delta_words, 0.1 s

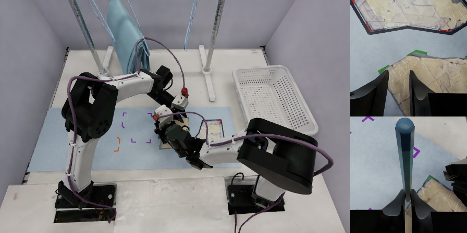R -51 638 272, -59 36 73, 77 -2 63, 7. L 53 645 313, 79 45 -42, -48 3 -88, 24. Camera 692, 2 90 44, 100 -3 0

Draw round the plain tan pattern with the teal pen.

R left 6 down 1 tipaway 1 ccw 1 tipleft 2 close 7 L left 6 down 16 near 5 tipnear 1 tipleft 2 open 1
